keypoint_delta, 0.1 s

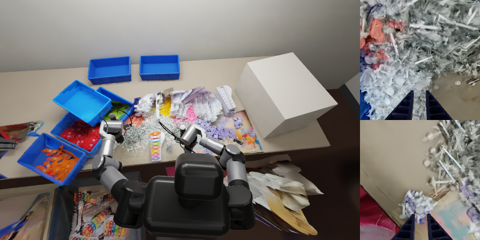R 103 1244 425, 1 100 0, 41 0 91, 17. L -428 1237 496, -10 99 10, 66 14 -73, 17. Camera 1284, 2 88 48, 100 -2 0

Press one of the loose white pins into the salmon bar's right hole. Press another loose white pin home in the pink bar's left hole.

R500504499502499505498499496 L499503500497499503503500497
